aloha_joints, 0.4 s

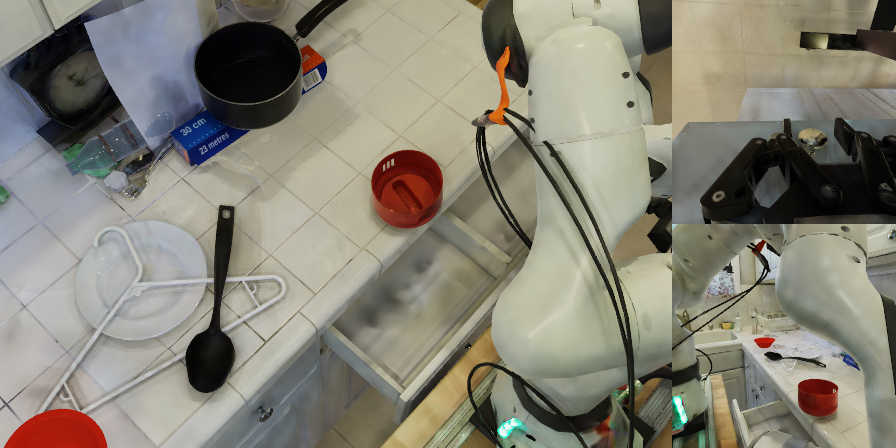R joints -34 53 -32 -129 92 144 -145, 115 -405 -136, 16 7 -98, -5 100 6, 51. Camera 14 410 1077, 33 -35 -87, -73 -69 0
[-0.591, 0.922, -0.565, -2.253, 1.605, 2.510, -2.526, 0.58]

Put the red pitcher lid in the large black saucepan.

[-0.486, 0.712, -0.651, -2.414, 1.505, 2.566, -2.478, 0.57]
